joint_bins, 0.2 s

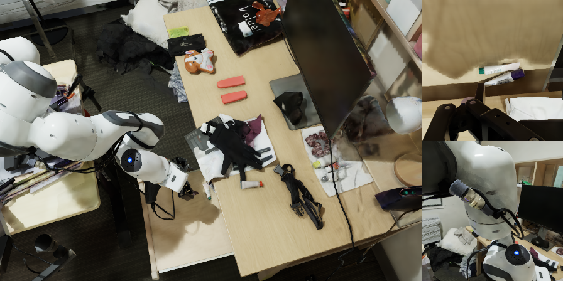R joints -76 53 32 -130 4 195 -56, 463 -348 8, 48 -2 -88, 10 99 4, 87. Camera 400 -790 1202, 13 43 -89, 95 -31 -1

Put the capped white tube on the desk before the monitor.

129 132 126 132 127 129 127 254
